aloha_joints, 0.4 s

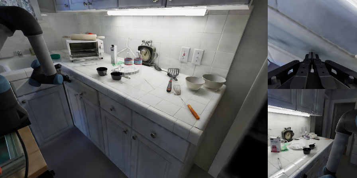R joints -140 -41 122 -210 -115 -2, 439 407 110, 70 4 -71, 41 -84 35, 1. Camera 67 -769 620, 64 61 -47, 70 -72 2
[-2.446, -0.723, 2.138, -3.658, -2.001, -0.039, 0.01]

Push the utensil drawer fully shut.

[-2.453, -0.719, 2.125, -3.653, -1.999, -0.044, 0.00]
